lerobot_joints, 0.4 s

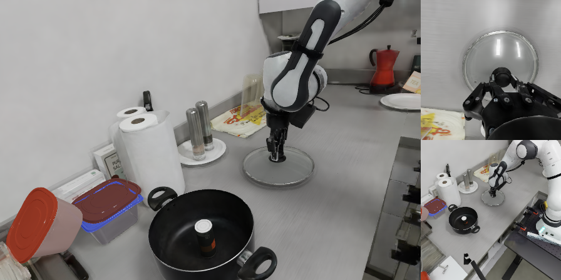R joints -12 45 1 -112 -7 158 -8, 588 -106 59, 1 0 -100, -4 100 0, 46. Camera 258 596 529, 60 -66 -45, -78 -62 -13
{"j1.pos": -12.5, "j2.pos": 44.7, "j3.pos": 1.2, "j4.pos": -112.4, "j5.pos": -6.6, "j6.pos": 158.4, "j7.pos": -7.8, "grip.pos": 53}

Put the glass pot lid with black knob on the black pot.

{"j1.pos": -9.1, "j2.pos": 28.5, "j3.pos": 2.5, "j4.pos": -121.8, "j5.pos": -5.4, "j6.pos": 150.9, "j7.pos": -4.0, "grip.pos": 7}
